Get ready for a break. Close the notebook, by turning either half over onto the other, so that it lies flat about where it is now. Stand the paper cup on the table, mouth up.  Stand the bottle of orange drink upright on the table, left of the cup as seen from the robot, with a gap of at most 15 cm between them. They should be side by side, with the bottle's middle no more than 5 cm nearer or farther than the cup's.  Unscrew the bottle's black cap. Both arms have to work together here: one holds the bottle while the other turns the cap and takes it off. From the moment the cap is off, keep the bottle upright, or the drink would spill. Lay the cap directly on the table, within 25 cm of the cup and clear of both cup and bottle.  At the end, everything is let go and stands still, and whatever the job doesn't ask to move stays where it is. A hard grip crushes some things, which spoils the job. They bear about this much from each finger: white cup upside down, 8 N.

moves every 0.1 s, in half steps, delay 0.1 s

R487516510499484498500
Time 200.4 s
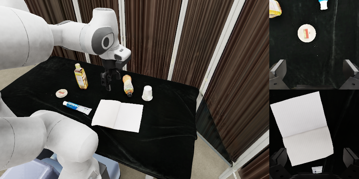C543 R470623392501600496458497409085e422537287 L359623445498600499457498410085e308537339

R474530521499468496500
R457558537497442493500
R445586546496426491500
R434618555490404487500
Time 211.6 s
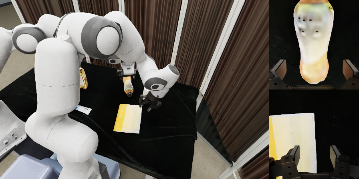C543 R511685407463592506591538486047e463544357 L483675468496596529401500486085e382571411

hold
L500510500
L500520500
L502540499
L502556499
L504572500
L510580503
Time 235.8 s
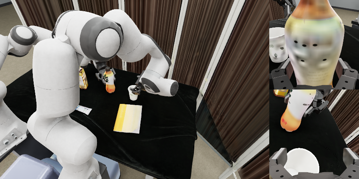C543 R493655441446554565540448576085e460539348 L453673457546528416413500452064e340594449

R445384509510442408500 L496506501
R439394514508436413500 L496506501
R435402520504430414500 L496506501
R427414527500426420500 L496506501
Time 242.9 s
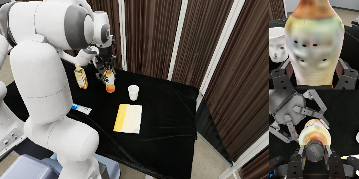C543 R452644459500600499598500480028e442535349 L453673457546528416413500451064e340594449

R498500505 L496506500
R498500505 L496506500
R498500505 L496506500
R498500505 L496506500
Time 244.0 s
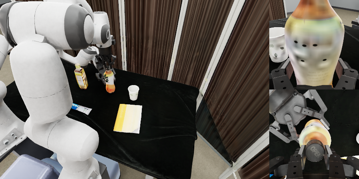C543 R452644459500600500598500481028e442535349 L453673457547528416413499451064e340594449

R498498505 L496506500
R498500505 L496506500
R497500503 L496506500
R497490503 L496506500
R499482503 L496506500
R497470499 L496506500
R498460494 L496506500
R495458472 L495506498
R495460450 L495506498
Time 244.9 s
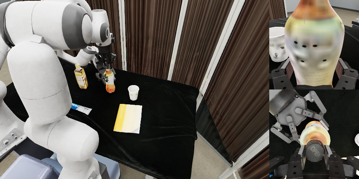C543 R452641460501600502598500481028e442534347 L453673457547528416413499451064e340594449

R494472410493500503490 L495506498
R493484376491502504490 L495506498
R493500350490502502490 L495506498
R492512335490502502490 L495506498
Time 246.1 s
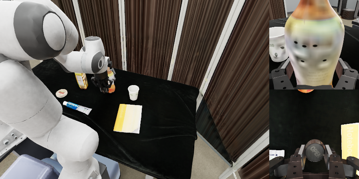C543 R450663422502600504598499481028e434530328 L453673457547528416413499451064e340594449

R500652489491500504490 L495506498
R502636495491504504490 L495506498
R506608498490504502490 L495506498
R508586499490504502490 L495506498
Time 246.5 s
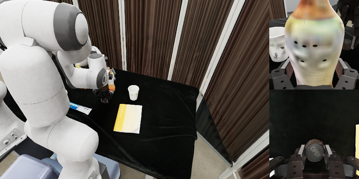C543 R448683420500600504598501482028e441533344 L453673457547528416413499451064e340594449

R510562503491504499490 L495506498
R509546505493504499490 L495506498
R506536504493504499490 L495506498
R503530503493504499490 L495506498
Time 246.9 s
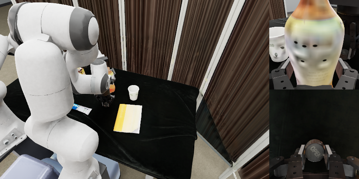C543 R449690420499600503598501482028e445537351 L453673457547528416413499451064e340594449

R503526501491504499490 L495506498
R504524500491502499490 L495506498
R504522500493502499490 L495506498
R504522500493502499490 L495506498
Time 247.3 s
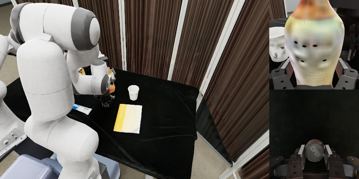C543 R449691420499600504598502482028e446537353 L453673457547528416413499451064e340594449

R504522500491502499490 L495506498
R504522500493502499490 L495506498
R503516501493502499490 L495506498
R502510499495502498490 L495506498
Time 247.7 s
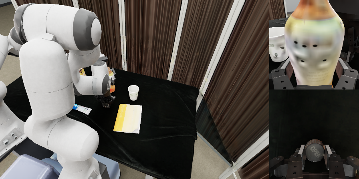C543 R449693420499600502598501481028e446538354 L453673457547528416413499451064e340594449

L495506498
L495506498
L495506498
L495506498
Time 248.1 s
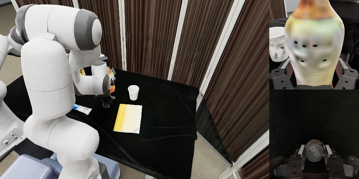C543 R449694420500600500598500481028e446539356 L453673457547528416413499451064e340594449

R501500497498500501523 L497504499502502499522
R501500497498500501523 L500500500502502499522
R501484497498500501523 L495496509502502499522
R499468498500500500517 L490492517502502499515
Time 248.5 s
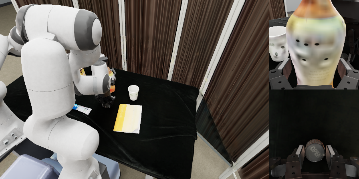C543 R449694420500600500598500481047e446539355 L453674457547529417413499451082e340594449

R500440500501500502505 L479482532
R499414498 L471474546
R500384494 L461462559
R503362490 L453450566499506498500
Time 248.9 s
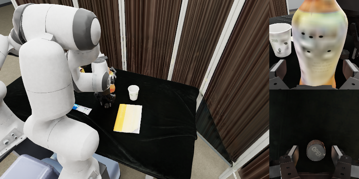C543 R449690421500600498598500480051e445537353 L452674461548531418414499450085e340594449

R503360486 L449436572497506497500
R501366482 L447426573497504497500
R500390478 L450420568495504498500
R497410477 L452420562496504500500
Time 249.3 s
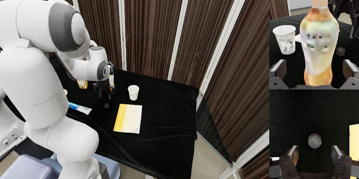C543 R450671423501600499598499480051e439532338 L446666473548531418414500449085e339595449

R495442478 L459426549497506499500
R492466480 L464432540497506499500
R491482482 L472450522497506499500
R490488480 L480464508497506499500
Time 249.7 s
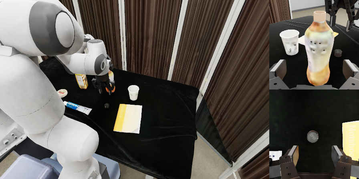C543 R451665422501600499598498479051e436530332 L443659479548531418414500449085e338595449

R490490480 L483474500497506499500
R491488482 L485478495497508499500
R493488481 L485478495497508499500
R498488484 L485478495497506499500
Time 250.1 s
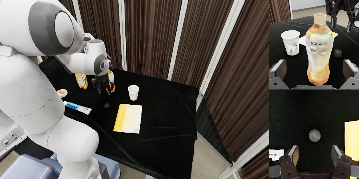C543 R449665422500600499598500480051e436530331 L442658480548530418414500449085e338595449

R501490487 L489482500
R503494492 L494486500
L496490500
L497494499
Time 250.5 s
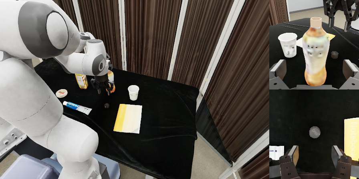C543 R449663420500600500598500481051e434530328 L441656480546530417413500451085e338595449

R500504504
R498504505
R498504505
R498504505
R498504505
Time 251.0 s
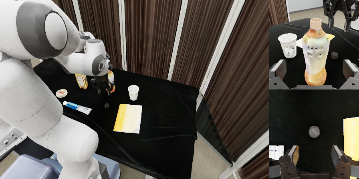C543 R450663419500600500598500481051e434529327 L441655480546530416413500451085e338595449

R498504505
R498504505
R500504504
R500504504
R500504504
R500504504
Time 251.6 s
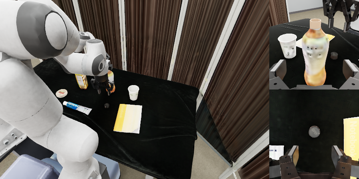C543 R449663419500600500598500481051e434530327 L441655480546529416413500451085e338594449

R500502506
R500500506
R500500506
hold
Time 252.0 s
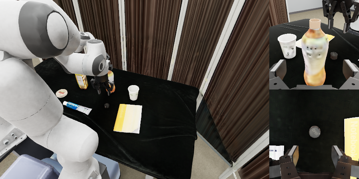C543 R449664420499600500598501481051e434530328 L440655480546529416413500451085e338594449

hold
hold
hold
hold
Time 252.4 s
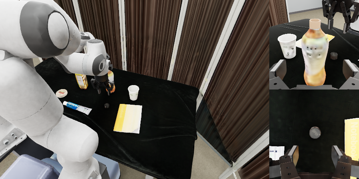C543 R449664420499600500598501481051e434530328 L440655480546529416413500451085e338594449

hold
hold
hold
hold
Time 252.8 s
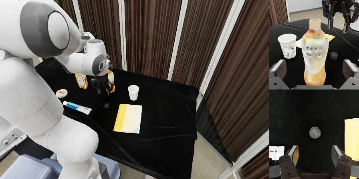C543 R449664420499600500598501481051e434530328 L440655480546529416413500451085e338594449

hold
hold
hold
hold
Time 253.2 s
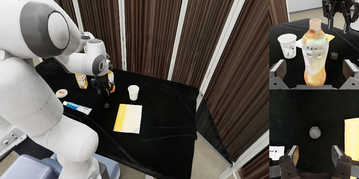C543 R449664420499600500598501481051e434530328 L441655480546529416413500451085e338594449

hold
hold
hold
hold
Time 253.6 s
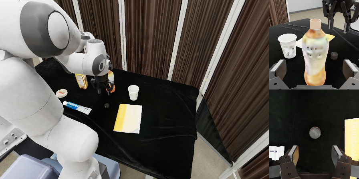C543 R449664420499600500598501481051e434530328 L441655480546529416413500451085e338594449

done
